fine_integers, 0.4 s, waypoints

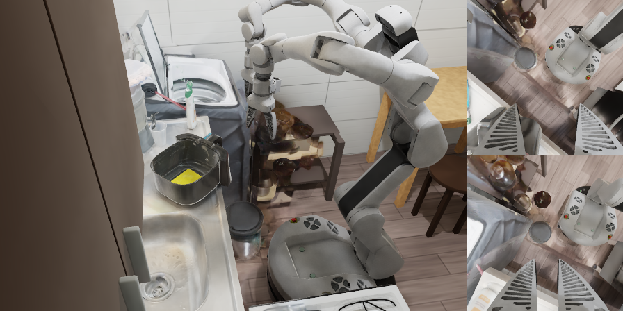R 382 -354 169, 0 0 -100, -42 91 0, 40. L 412 -91 197, 0 0 -100, -63 78 0, 110. Base. Head 0 30. Camera 765 1123 1102, -15 -76 -63, -98 20 0
38247,-35414,16917,-6691,30654,59,4050,41192,-9150,19700,-10502,29597,21,10962,0,0,0,-3,5240

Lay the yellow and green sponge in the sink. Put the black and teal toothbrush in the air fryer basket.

38248,-35409,16927,-6692,30656,86,4187,41197,-9148,19698,-10505,29576,4,11024,1981,286,5,0,5241
